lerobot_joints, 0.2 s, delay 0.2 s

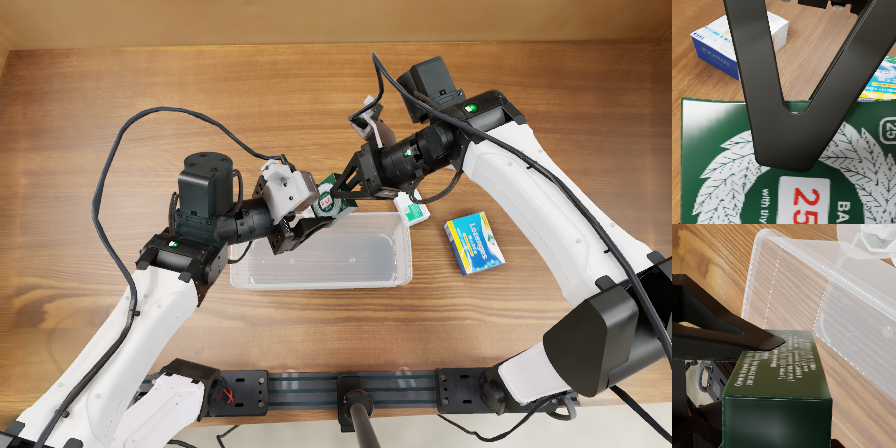R joints 23 101 87 -60 -49 13, 294 15 219, -14 77 -63, 22 -59 -77, 25. L joints -15 70 40 -7 47 28, 279 50 205, 34 -85 -41, -92 -38 2, 53. Camera 61 30 788, 30 -1 -95, -1 -100 0
{"right_j1.pos": 23.1, "right_j2.pos": 101.4, "right_j3.pos": 87.0, "right_j4.pos": -60.0, "right_j5.pos": -48.9, "right_j6.pos": 13.0, "right_grip.pos": 26, "left_j1.pos": -15.1, "left_j2.pos": 69.9, "left_j3.pos": 39.7, "left_j4.pos": -7.4, "left_j5.pos": 46.7, "left_j6.pos": 27.8, "left_grip.pos": 56}

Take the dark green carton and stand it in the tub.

{"right_j1.pos": 23.1, "right_j2.pos": 101.5, "right_j3.pos": 87.0, "right_j4.pos": -60.0, "right_j5.pos": -48.8, "right_j6.pos": 13.0, "right_grip.pos": 22, "left_j1.pos": -15.2, "left_j2.pos": 69.8, "left_j3.pos": 39.7, "left_j4.pos": -7.4, "left_j5.pos": 46.7, "left_j6.pos": 27.8, "left_grip.pos": 94}
